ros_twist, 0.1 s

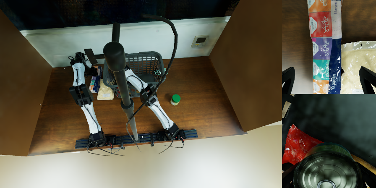R 419 69 92, 13 7 -99, 50 -87 0, 76. L 530 344 136, 32 -4 -95, -10 -99 0, 90. Camera -164 -29 1014, 47 -3 -88, -8 -100 -1

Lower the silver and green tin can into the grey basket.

right_twist: {linear: {x: -0.008, y: 0.001, z: 0.002}, angular: {x: -0.06, y: 0.06, z: 0.02}}
right_gripper: {position: 0.064}
left_twist: {linear: {x: 0.000, y: 0.000, z: 0.000}, angular: {x: 0.00, y: 0.00, z: 0.00}}
left_gripper: {position: 0.090}
